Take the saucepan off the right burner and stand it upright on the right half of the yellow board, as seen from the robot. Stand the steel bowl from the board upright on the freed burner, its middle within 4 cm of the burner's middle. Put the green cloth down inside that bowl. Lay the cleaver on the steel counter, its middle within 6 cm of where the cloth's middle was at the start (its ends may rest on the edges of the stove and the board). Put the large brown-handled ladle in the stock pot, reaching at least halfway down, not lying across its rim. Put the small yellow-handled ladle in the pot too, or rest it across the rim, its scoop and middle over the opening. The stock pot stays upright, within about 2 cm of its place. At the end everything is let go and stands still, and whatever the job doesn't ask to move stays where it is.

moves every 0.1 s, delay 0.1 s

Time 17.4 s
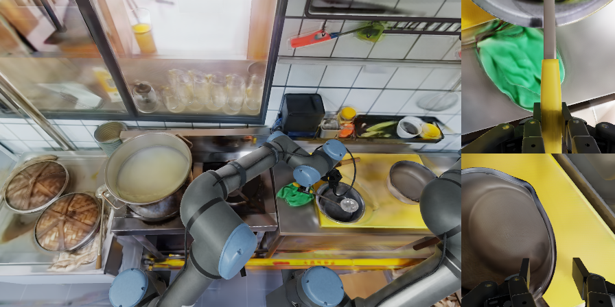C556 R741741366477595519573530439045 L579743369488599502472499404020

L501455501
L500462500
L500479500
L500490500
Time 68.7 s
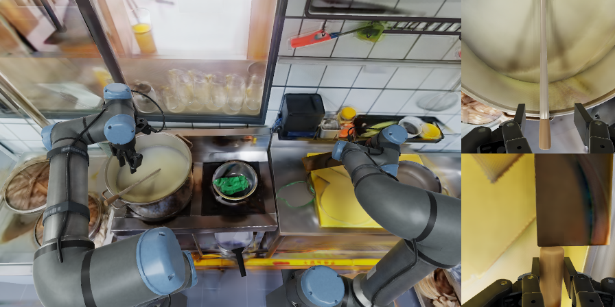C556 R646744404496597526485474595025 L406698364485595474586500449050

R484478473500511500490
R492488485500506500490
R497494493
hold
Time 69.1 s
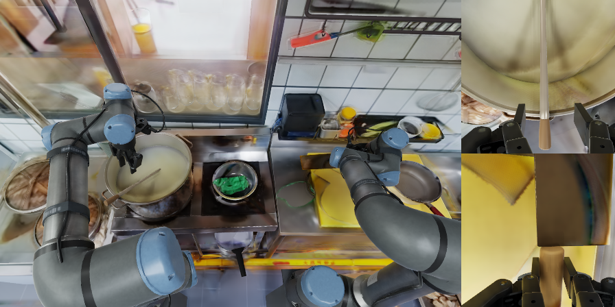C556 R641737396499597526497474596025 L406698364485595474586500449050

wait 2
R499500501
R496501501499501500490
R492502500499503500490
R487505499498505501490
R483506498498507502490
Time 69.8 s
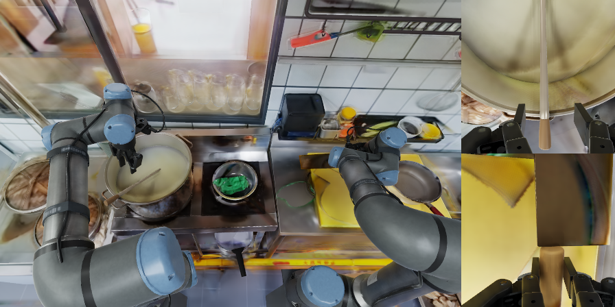C556 R639738396499597525499475597025 L406698364485595474586500449050

R479507498498509502490
R475508496497510502490
R472509496497511502490
R470510495496513502490
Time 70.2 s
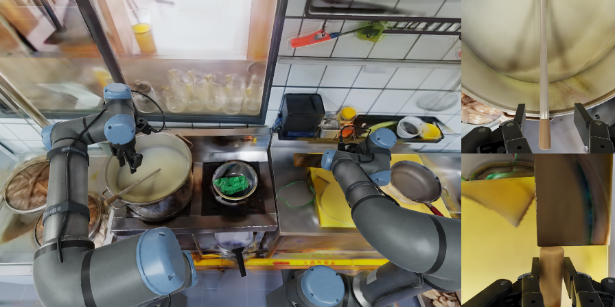C556 R632741395499598522511478597025 L406698364485595474586500449050

R468511493496514502490
R466512491496516502490
R465513489496516502490
R465513488496517501490
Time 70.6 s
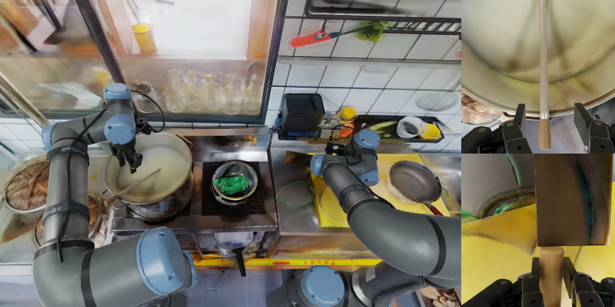C556 R620745392500599517529484594025 L406698364485595474586500449050

R465513487496517500490
R465513485496519500490
R465514483496519499490
R466514482497519499490
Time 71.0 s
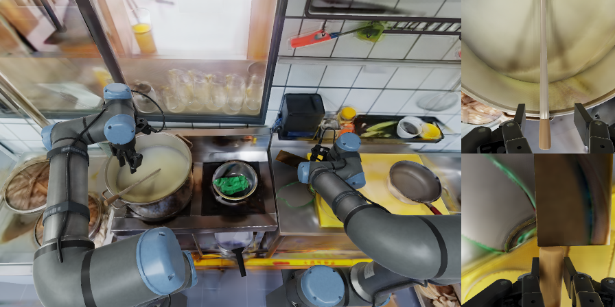C556 R608750387503599512549488586025 L406698364485595474586500449050

R467514481497519498490
R469513480498520498490
R470512480498520497490
R473512479499519497490
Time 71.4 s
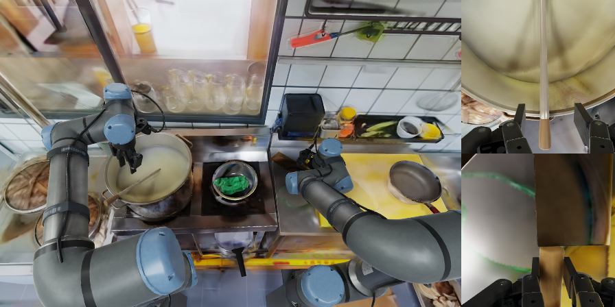C556 R596755380508599507569490572025 L406698364485595474586500449050

R475512479500518496490
R477512478500518496490
R479511479501518496490
R482510480501517496490
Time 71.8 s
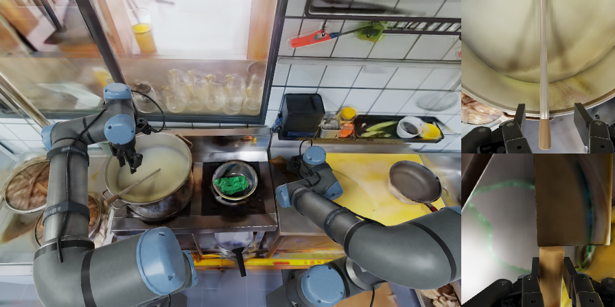C556 R587759372513599504583487554025 L406698364485595474586500449050

R484510481502516496490
R485509482502515496490
R487509482503515496490
R489507484503513496490
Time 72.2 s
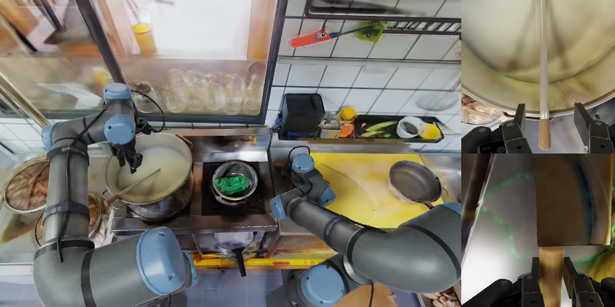C556 R581763366519598503591482536025 L406698364485595474586500449050

R491507485503512497490
R493506487503510497490
R494505489502510497490
R495504492502508497490
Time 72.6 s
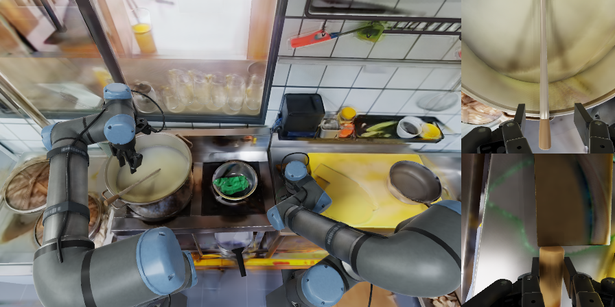C556 R578765360523597503595477522025 L406698364485595474586500449050

R497503493502506498490
R498503494502504499490
R499501497
hold
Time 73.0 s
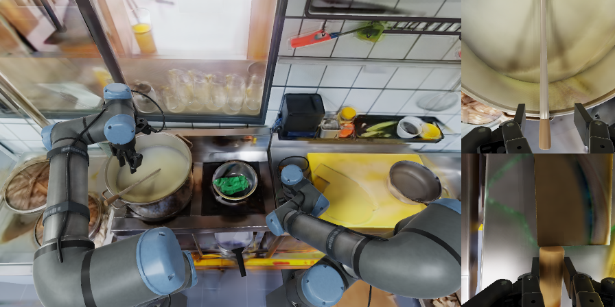C556 R577766358526597503596474514025 L406698364485595474586500449050

hold
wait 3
R500506500
R500512500
R500517499
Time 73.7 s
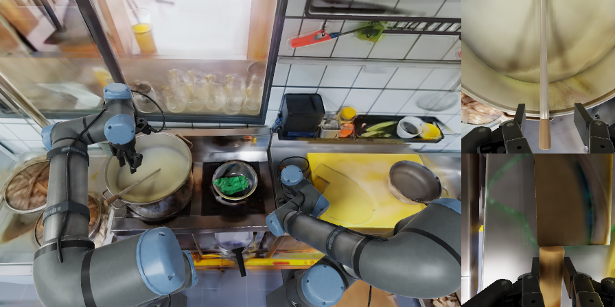C556 R577767358525597504596474513025 L406698364485595474586500449050

R500513499
R500509500
R500506500
R500504500500500499525
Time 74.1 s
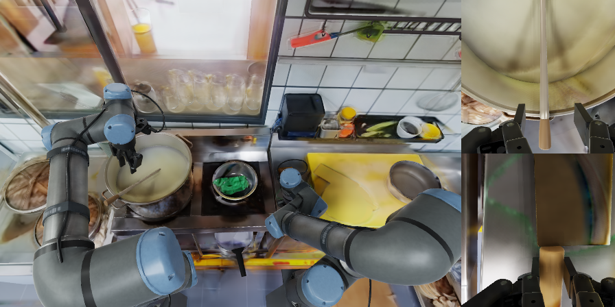C556 R577772358525597504596474514025 L406698364485595474586500449050

R500502499500500499525
R500501500500500500525
R501501499500501500516
hold
